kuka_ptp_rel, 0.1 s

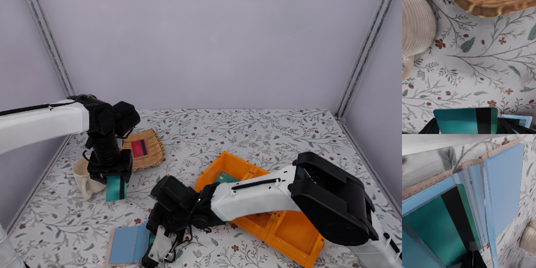R joints 69 132 91 -7 -8 -97, 186 152 21, 12 66 -74, 13 73 67, 0. L joints -30 100 79 -68 -5 -37, 285 255 116, 7 6 -100, 13 -99 -5, 55. Camera -165 -3 668, 76 3 -65, 3 -100 -2

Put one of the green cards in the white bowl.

R: PTP_REL {A1 0.10, A2 0.56, A3 1.49, A4 -0.84, A5 0.08, A6 0.14}
L: PTP_REL {A1 1.43, A2 1.71, A3 2.46, A4 0.24, A5 -0.14, A6 1.65}
L: GRIP(51.5)
